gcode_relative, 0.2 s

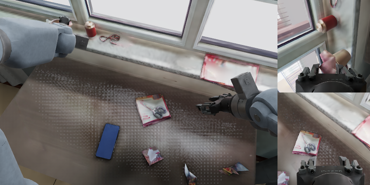R 504 -130 258, 37 37 -85, 71 -70 0, 59. L 665 519 311, 68 52 -51, -66 15 -73, 43. Camera 123 1 916, 46 15 -87, 31 -95 0

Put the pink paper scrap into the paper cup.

T1 G91 G1 X0.0 Y0.0 Z0.0 A0.0 B0.0 C0.0 S59.6
T2 G91 G1 X3.3 Y13.3 Z2.3 A8.8 B7.7 C-6.4 S38.4
